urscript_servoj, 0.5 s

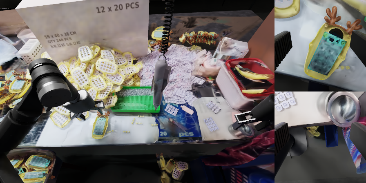R joints -58 62 88 -104 34 136 12, 444 -428 96, -5 -1 -100, -3 -100 1, 75. L joints -121 -95 136 -99 -16 120 -74, 499 199 61, 11 1 -99, 37 -93 3, 73. Camera 262 -34 597, 57 5 -82, 4 -100 -4
servoj([-1.0070, 1.0873, 1.5365, -1.8099, 0.5923, 2.3698, 0.2162]) # right
rq_move(1) # right
servoj([-2.1106, -1.6648, 2.3735, -1.7345, -0.2739, 2.0914, -1.2963]) # left
rq_move(6) # left

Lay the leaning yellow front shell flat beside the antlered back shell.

servoj([-2.1268, -1.4847, 2.5700, -1.7615, -0.2373, 2.0287, -1.4995]) # left
rq_move(0) # left
